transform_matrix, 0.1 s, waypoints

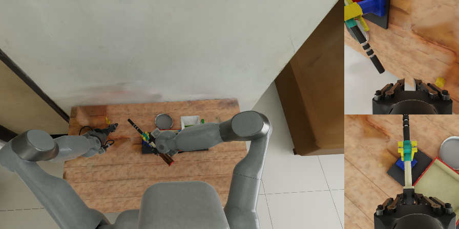R 412 43 112, 20 19 -96, 67 -74 -1, 25. L 565 285 111, 66 -25 -71, -23 84 -50, 22. Camera 48 -18 1272, 44 -2 -90, -4 -100 0
right matrix: 0.716 0.670 0.196 0.412 0.643 -0.742 0.190 0.043 0.273 -0.010 -0.962 0.112; gripper: 0.025
left matrix: -0.719 -0.225 0.658 0.565 -0.490 0.835 -0.250 0.285 -0.493 -0.502 -0.711 0.111; gripper: 0.022

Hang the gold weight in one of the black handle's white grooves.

right matrix: 0.717 0.670 0.194 0.411 0.642 -0.742 0.191 0.043 0.272 -0.012 -0.962 0.113; gripper: 0.000
left matrix: -0.719 -0.213 0.661 0.571 -0.433 0.882 -0.186 0.294 -0.543 -0.420 -0.727 0.111; gripper: 0.021
